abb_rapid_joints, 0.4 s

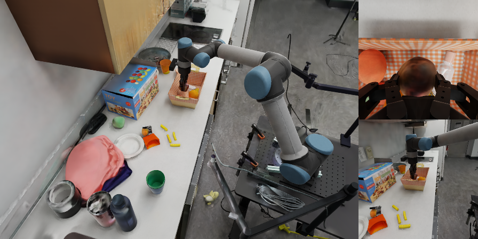R joints -194 -48 61 -103 -90 -34, 775 -50 266, 0 0 -100, 35 -94 0, 50. Camera 141 890 1188, 39 -55 -73, -81 -58 0
MoveAbsJ [-193.7,-48.2,60.9,-102.8,-89.8,-34.4], vmax, fine, tool0;
g_MoveTo 49.6;

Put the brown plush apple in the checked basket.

MoveAbsJ [-193.6,-47.2,63.3,-106.0,-89.8,-34.4], vmax, fine, tool0;
g_MoveTo 9.4;
